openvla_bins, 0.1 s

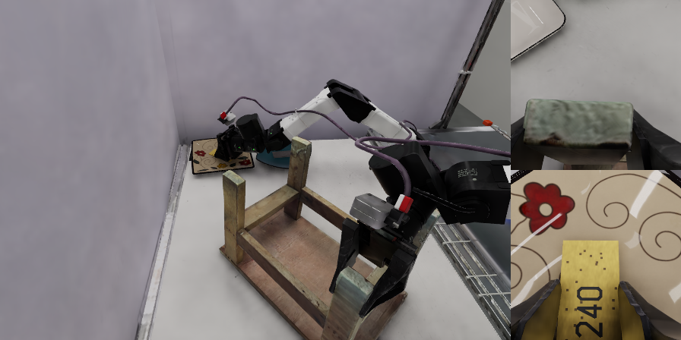R -128 -68 1091, -80 -8 60, 54 -53 65, 37. L 138 184 438, -69 65 -32, -68 -43 59, 48. Camera 644, 0 -79 -61

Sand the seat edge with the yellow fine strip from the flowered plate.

128 120 122 128 126 131 0 128 128 128 128 128 128 15
